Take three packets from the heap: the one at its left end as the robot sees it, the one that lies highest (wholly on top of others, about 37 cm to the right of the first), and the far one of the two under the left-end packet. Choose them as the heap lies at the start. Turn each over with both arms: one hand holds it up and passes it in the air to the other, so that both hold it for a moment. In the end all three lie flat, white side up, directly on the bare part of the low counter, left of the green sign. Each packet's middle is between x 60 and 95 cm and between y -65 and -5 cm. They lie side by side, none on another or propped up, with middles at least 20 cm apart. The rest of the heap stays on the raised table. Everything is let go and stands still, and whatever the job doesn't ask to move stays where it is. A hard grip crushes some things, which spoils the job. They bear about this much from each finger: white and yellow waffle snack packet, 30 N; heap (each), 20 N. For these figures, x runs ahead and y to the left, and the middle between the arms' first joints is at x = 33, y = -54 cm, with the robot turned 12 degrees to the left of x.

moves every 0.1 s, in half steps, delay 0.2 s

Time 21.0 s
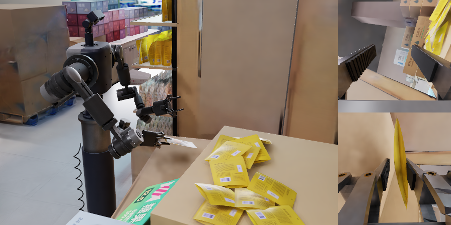C519 R499715726577535553532407514026e441666601 L517653728576463447522592468065e434674852

R498524494
R496518495e503498500
R499518496e504498502
R501524494
R499518496
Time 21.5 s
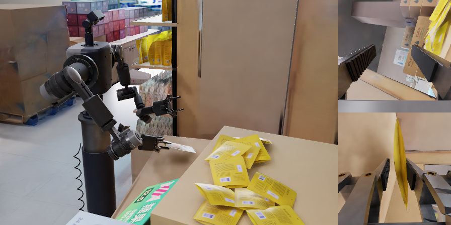C519 R498720724577536553533407515026e439667601 L517653728576463447522592468065e434674852

R497518497
R499524496
R498518494
R497512497
R500510500
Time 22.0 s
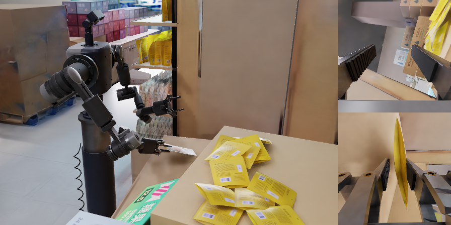C519 R499725724577535553533407515026e438668601 L517653728576463447522592468065e434674852

R500512500500500500535
R500508500500500500535
R492508496500500500527
R485506491500500500509
R481508490
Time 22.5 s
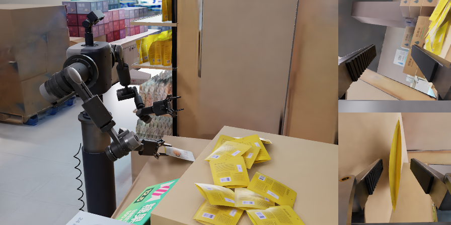C519 R499727723577535553533407515052e437669602 L517653728576463447522592468065e434674852

R481510487
R479508486
R477506485
R476504483
R475502482
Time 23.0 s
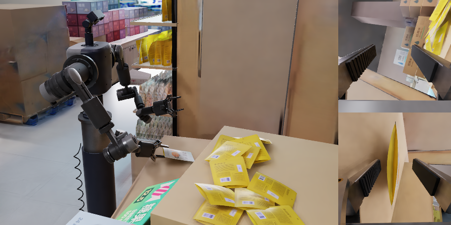C519 R494729721577535553532407515059e435670599 L517653728576463447522592468065e434674852

R475502485
R477502485
R485502491
R487500490
R484498490
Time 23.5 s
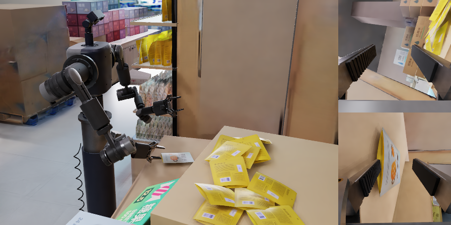C519 R489729717577535553532407515059e432671596 L517653728576463447522592468065e434674852

R487500490
R485492491
R484482490
R489488493
R495486494e516490497
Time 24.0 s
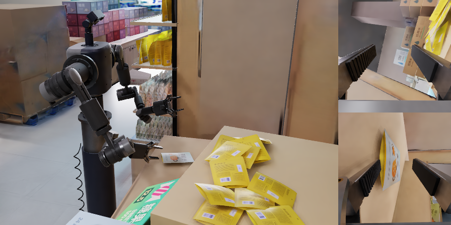C519 R485727715577535553532407514059e431671593 L517653728576463447522592468065e434674852

R496478495e520486496
R497470500
R497470500
R500482500
R502494499
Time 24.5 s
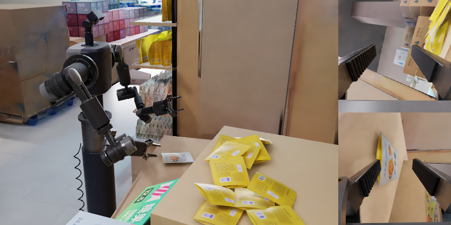C519 R483722713577535553533407515059e433669592 L517653728576463447522592468065e434674852

hold
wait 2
R511500488498504501500e507494499
R541494459500514503500e527478496
R582480420500528503500e552458491
R613464382500538500500e572436488
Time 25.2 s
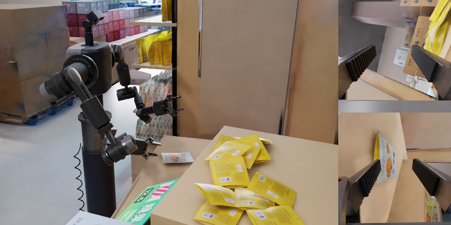C519 R485721711578536550534407514059e436666591 L517653728576463447522592468065e434674852

R629444351500546497500e584416486
R633424327498552494500e587400483
R624400314498556488500e582390487
R607382312499556483500e574384486
R583376327498550481500e561388489
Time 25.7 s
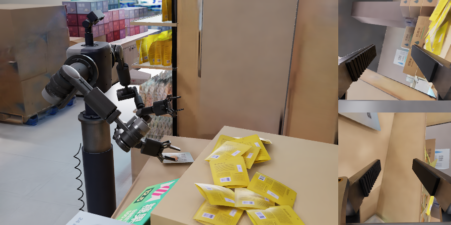C519 R514710673592537514538407498059e453649588 L517653728576463447522592468065e434674852

R559382351498542481500e545398489
R539400386499532483500e532420492
R521434431498520488500e517450496
R508472475499508496500e507480499
R503494497
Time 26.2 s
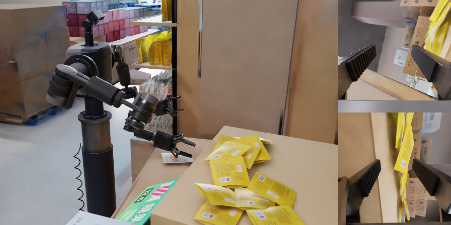C519 R530684634594524476522403487059e466625586 L517653728576463447522592468065e434674852

hold
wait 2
R509504495501500504500
R521510491502498509500
R526508487503500510500
R526506484503502510500
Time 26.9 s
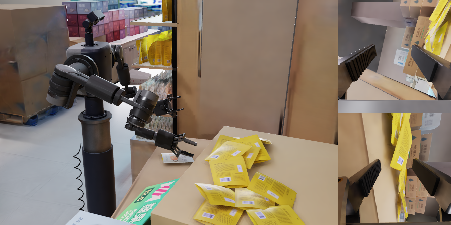C519 R531683632593526475523404487059e467622585 L517653728576463447522592468065e434674852

R520504489502500506500e508466494
R521502488502500506500e509464498
R526502491501500507500
R529500492502500506500
R528502490502500506500
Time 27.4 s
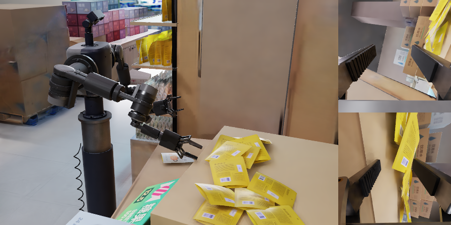C519 R537686630591534476531406484059e467615581 L517653728576463447522592468065e434674852

R521502491502502506500
R522500492e507476505
R526498491e508476506
R529494492
R526496491
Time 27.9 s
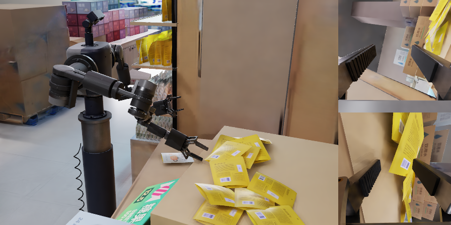C519 R543687628589539476536408482059e468611579 L517653728576463447522592468065e434674852

R526498491
R529500492
R528500490499500498500
R525498490
R521498494498500494495e506494511
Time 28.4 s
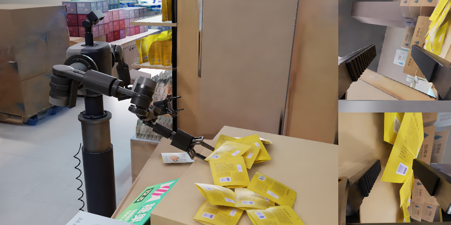C519 R549687626589539476536408483059e468608579 L517653728576463447522592468065e434674852

R516498495498500491495e507502515
R510498500497498490495
R504494499496500488492
R498492501496500488492
R497488503497500487492
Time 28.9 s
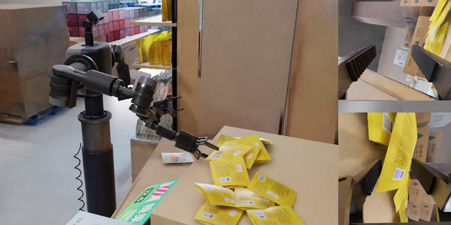C519 R555685624592531476528405484054e469609581 L517653728576463447522592468065e434674852

R497488503496500488492
R495488504496500488492
R495486504494500487492
R495488504493498488492
R495490504491498489492
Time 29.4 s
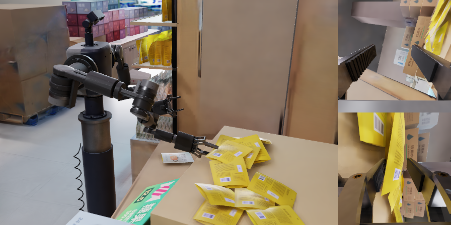C519 R555681624595519474516402488039e469613584 L517653728576463447522592468065e434674852

R495490504491500489492
R494492505492500491492
R495494507494498492492
R497494503495500494492
R498496501496500495492
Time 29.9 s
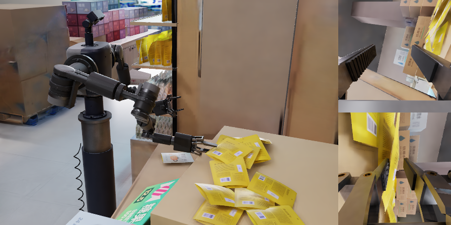C519 R554677625596507474506400495026e470616588 L517653728576463447522592468065e434674852

R498496501499500498492
R498494501500500500492
R500492500502500499492
R500494500500500500492
R497484503499500498495
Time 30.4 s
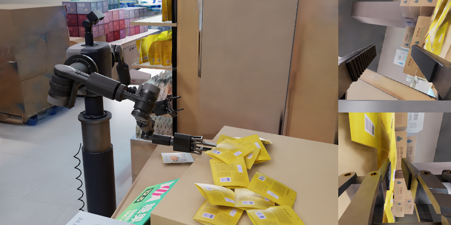C519 R553676625596504474503400497019e470617589 L517653728576463447522592468065e434674852

R494474505499500496506
R494474505
R494474505499500496500
R495472504
R495474504
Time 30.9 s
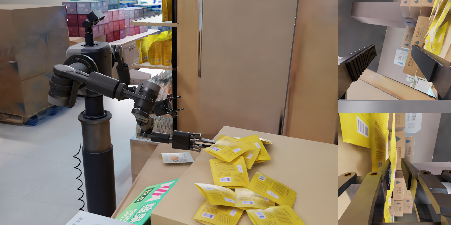C519 R552671626596502474501400498019e470615589 L517653728576463447522592468065e434674852

R498484501
R501494502
Re502492506
hold
hold
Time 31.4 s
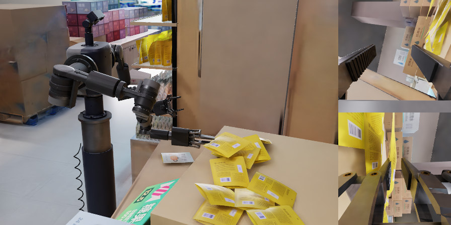C519 R551667627596501474500400498019e471613589 L517653728576463447522592468065e434674852

hold
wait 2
R503496503496498498500e500496500
R512482508488494494500e503492503
R526464520477488491500e505484506
R537444532465484485500e507478512
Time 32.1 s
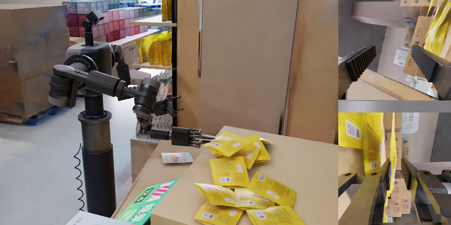C519 R552666627597499475499400500018e471611590 L517653728576463447522592468065e434674852

R542426546451480478500e511472517
R545412561440478474500e512466521
R542402577432476467500e512460524
R534394596424474461500e511456527
R521396612415474456500e511450530
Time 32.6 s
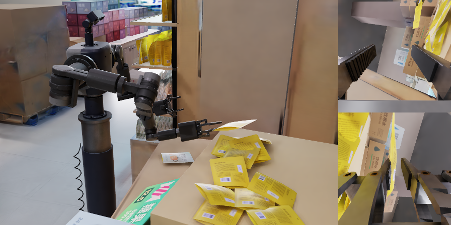C519 R562649639597475498478411540018e473605593 L517653728576463447522592468065e434674852

R507400623410476447500e511446532
R491410631407476439500e509444536
R475430637404476436500e508440538
R462452634404478429500e505438537
R453474623407478424500e502440540
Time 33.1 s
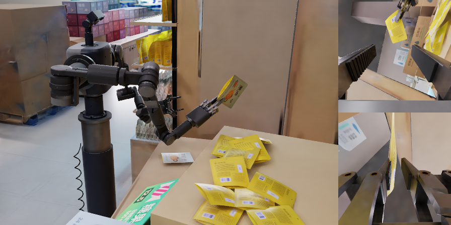C519 R564625670573453551437486577018e476592601 L517653728576463447522592468065e434674852

R449498609410476421500e500440541
R451516589414476420500e497442541
R456530567420476421500e495444538
R463540546425474424500e492446538
R475542526435474429500e491452536
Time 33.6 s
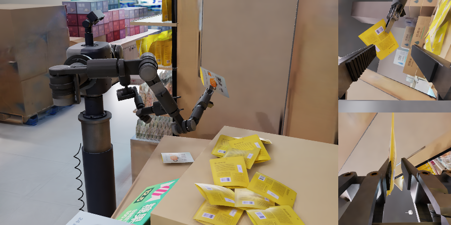C519 R551624699529480594453582532018e476578611 L517653728576463447522592468065e434674852

R485540510443476436500e491460533
R493536501450478445500e491464528
R498528494462480456500e492472522
R502518493473486467500e495480517
R503512495483492483500e495486509
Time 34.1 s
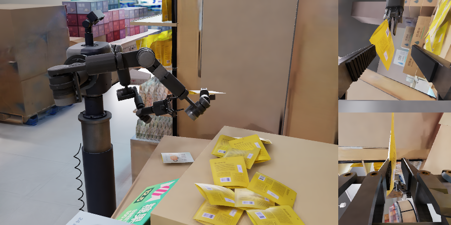C519 R546635703508523597508597476018e474567618 L517653728576463447522592468065e434674852

R502500499492498494500e498492504
hold
hold
hold
hold
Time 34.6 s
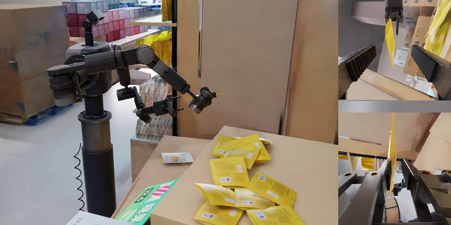C519 R546638701507533594521592466018e473564620 L517653728576463447522592468065e434674852

L512494498
L522488495
L525484495e483514485
L525482495e473518483
L517490502
L517488499499500498495
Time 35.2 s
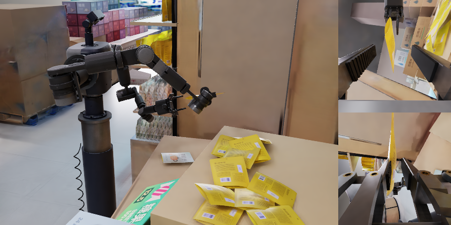C519 R546638701507533594521592466018e473564620 L521651727576463446522592468065e433674851

L522486495499500498495e491510486
L525484495500500500495e489512483
L524484498
L517488499
L515490496
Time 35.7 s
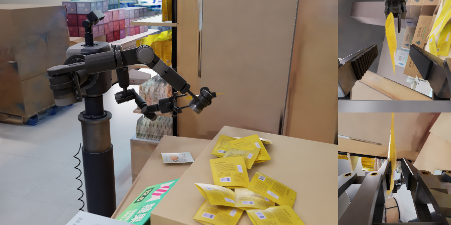C519 R546638701507533594521592466018e473564620 L526649726576463446522592468059e431677848

L515492490
L515490490e496510480
L514492491e495510481
L512492493
L511494491
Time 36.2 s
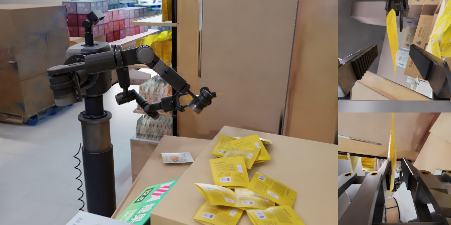C519 R546638701507533594521592466018e473564620 L530646725576463446522592468059e433678845

L511494494
L511494494
L508494494
L506496495
L507496497
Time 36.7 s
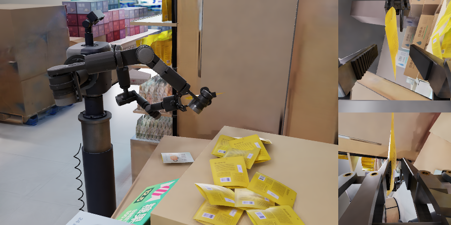C519 R546638701507533594521592466018e473564620 L532644723576463446522592467059e433678843

L507496497
L505496496
L505498496499500498495
L505498496499500498495
L505498496500500500492e494506492
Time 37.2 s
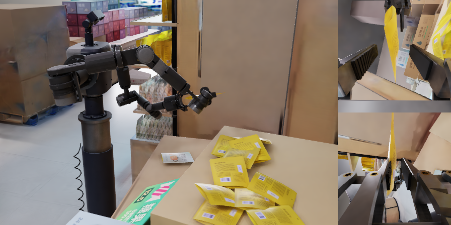C519 R546638701507533594521592466018e473564620 L534644722576463446522592467059e434679841

L503496497500500500492e492506491
L504496499500498500492
L504498499500500500492
L503498497500500500492
L503500497500500500492
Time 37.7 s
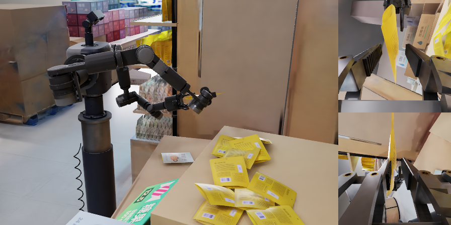C519 R546638701507533594521592466018e473564620 L535643721576463446523592468045e434679839

L505498496500500500492
L505496496500500500492
L504496499500500500492
L504498499500500500492
L502500499500500500492
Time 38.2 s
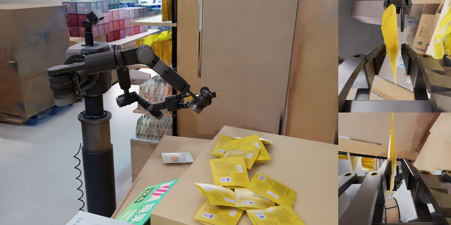C519 R546638701507533594521592466018e473564620 L536643720576463446522592467028e435679839

L500500500500500500492
L500498500500500500492
L500500500500500500492
L500500500500500500495
L500500500500500500506
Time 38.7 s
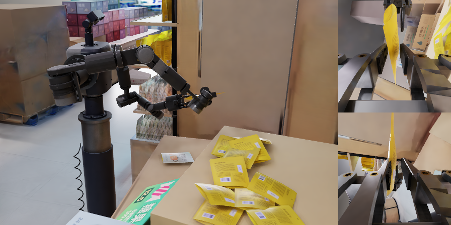C519 R546637701507533594522591466018e473564620 L536643720576463446522592467023e435679839

R499500498501500502540
R500500497501500502540
R500500497502500499538
R500500497500500497519e500502487
R500500500500500500508e501502489
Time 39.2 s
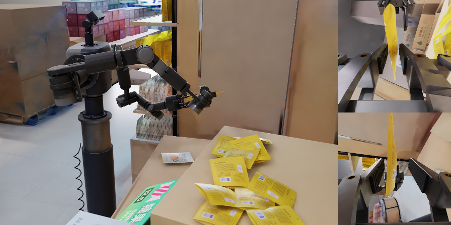C519 R546637702507533594521592467052e473564620 L536643720576463446522592468022e435679839

hold
hold
hold
hold
R513496494503504497500e501504489
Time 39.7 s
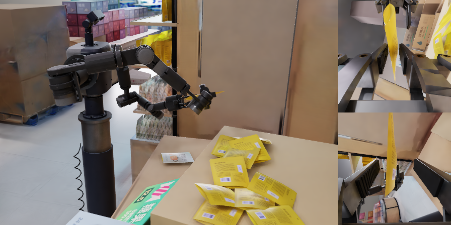C519 R546637702506532594521592467063e473565618 L536643720576463446522592468022e435679839

R543484480512516493500e501508463
R574466461522530490500e501510435
R585456446527536489500e497512420
R577456445524534491500e495512424
R551468461516522495500e495508450
R519484482509508498500e498504478
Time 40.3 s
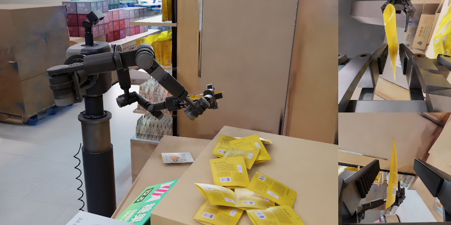C519 R560631694528517594523594476063e473566607 L536643720576463446522592468022e435679839

R505496496
hold
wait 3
L502504506498498501500e497502500
L509514524497490505500e490504498
L517534546494480512500e480508498
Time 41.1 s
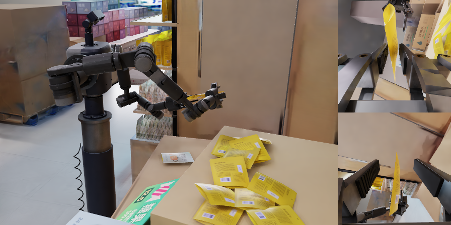C519 R565628690535512593524595479063e472567602 L536643720576463446522592467022e434679839

L520564566496472521500e470510498
L521596586500464528500e463512499
L514632600505460535500e458512498
L499664604513458544500e455512498
L478686606520460550500e453512499
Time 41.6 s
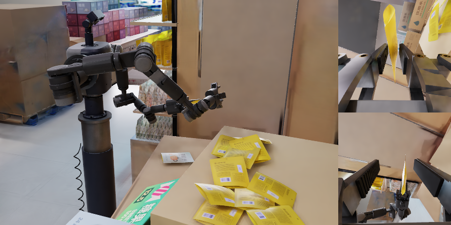C519 R565628690535512593524595479063e472567602 L542659739592476469515595471022e429682838

L453692598524466552500e455510498
L435686589526470551500e458508498
L427660572527478545500e465506498
L432620550522488536500e472504500
L454572529513494523500e482502500
